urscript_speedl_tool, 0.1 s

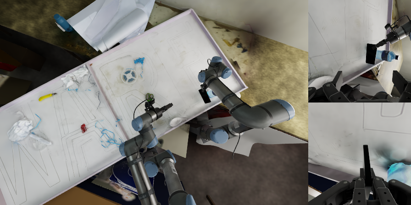R 471 1075 230, -3 78 -63, 86 34 38, 11. L 102 851 61, 66 64 39, 55 -77 32, 87. Camera 1149, -1 99 11, 100 1 0

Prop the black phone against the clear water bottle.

speedl(in_tool([0.000, 0.016, 0.002, 0.00, 0.00, 0.00]), a=5) # right
rq_move(255) # right
speedl(in_tool([0.000, 0.000, 0.000, 0.00, 0.00, 0.00]), a=5) # left
rq_move(0) # left
